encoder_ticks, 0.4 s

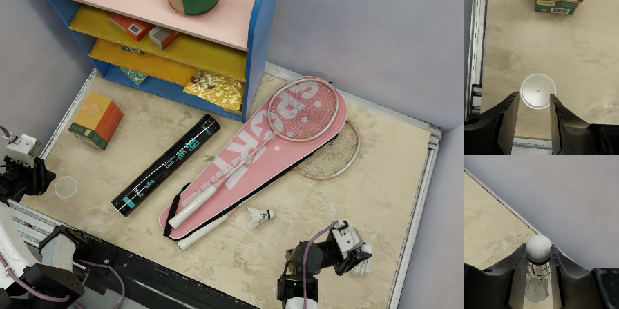R joints 16 70 20 43 70 -16, 286 -394 172, 58 -81 -5, -75 -55 37, 22. L joints 65 54 43 -53 38 50, 157 448 135, 70 6 -71, 10 -99 1, 32. Camera 135 -106 1047, 27 11 -95, 39 -92 0
2227,2840,2276,2540,2844,1870,22,2784,2658,2534,1446,2475,2621,32

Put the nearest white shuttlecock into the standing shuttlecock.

2159,2851,2277,2610,2890,1986,0,2784,2658,2534,1446,2475,2621,32
